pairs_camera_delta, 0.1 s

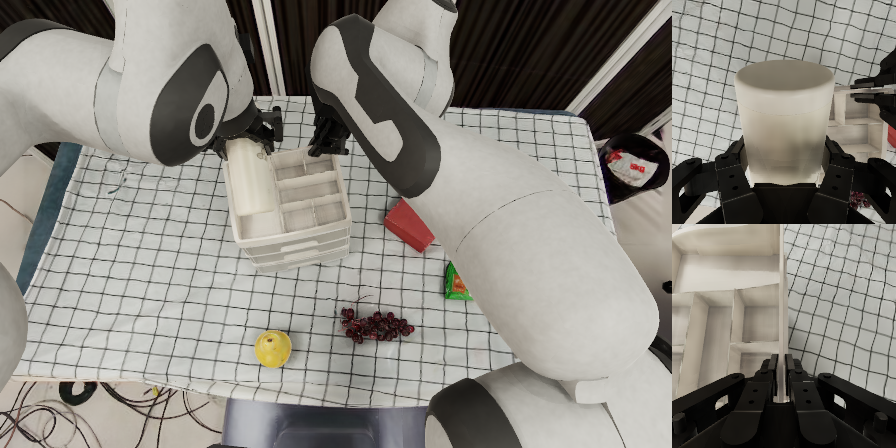R -37 -145 721, -49 41 77, -21 -91 36, 7. L -142 -119 609, 0 26 96, 99 -14 4, 58. Camera 861, -1 -36 -93

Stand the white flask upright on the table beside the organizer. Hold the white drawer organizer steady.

R: position x=+0 y=+0 z=+1 grip=+41 | L: position x=-37 y=-1 z=+2 rotation rx=+4.4 ry=+0.6 rz=+1.4 grip=-40
